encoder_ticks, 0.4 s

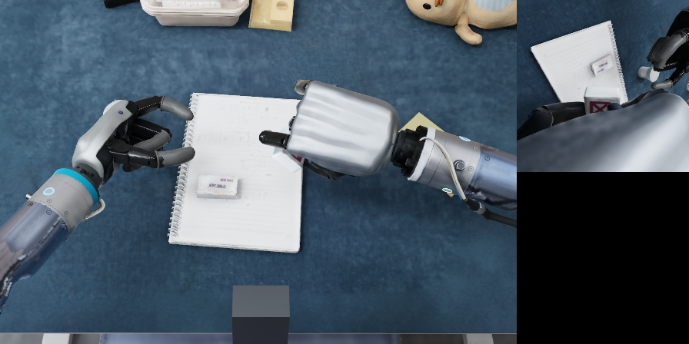R joints 49 -79 -5 -90 -113 74 -31, 313 -35 170, 22 51 -83, 30 77 56, 33, tips 14 85 116, 12 114 146, -9 77 97, -18 85 78, -40 99 85. L joints -7 -92 -23 -110 67 43 -17, 340 102 143, 15 -99 -4, 94 16 -30, 62, tips -18 82 120, -6 135 142, 9 86 83, 29 82 78, 45 94 67. Camera -2 1 705, 46 1 -89, 3 -100 1
2607,1151,1989,1027,762,2887,1699,33,14,85,116,12,114,146,-9,77,97,-18,85,78,-40,99,85,1966,998,1784,796,2807,2539,1856,62,-18,82,120,-6,135,142,9,86,83,29,82,78,45,94,67

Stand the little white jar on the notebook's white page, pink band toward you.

2668,1155,1973,1055,759,2819,1707,0,14,85,116,12,114,146,-9,77,97,-18,85,78,-40,99,85,1872,1017,1773,673,2507,2756,2189,71,-18,81,121,-6,136,142,9,86,83,29,82,78,45,94,67
